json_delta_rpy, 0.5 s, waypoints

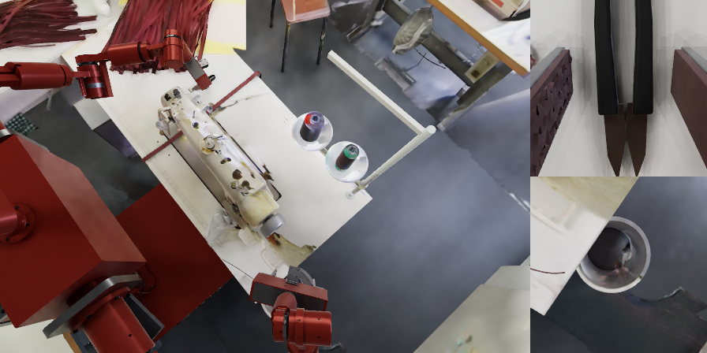R 327 -408 239, 26 6 -96, 59 -80 11, 94. L 538 332 19, 14 1 -99, -8 -100 -3, 41. Camera 293 -331 1153, 16 19 -97, 77 -64 0

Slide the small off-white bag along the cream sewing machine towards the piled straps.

{"right": {"position": {"x": 0.1, "y": -0.1, "z": 0.0}, "rotation": {"roll": 0.0, "pitch": 0.1, "yaw": 0.1}}, "left": {"position": {"x": -2.7, "y": 2.9, "z": 52.8}}}
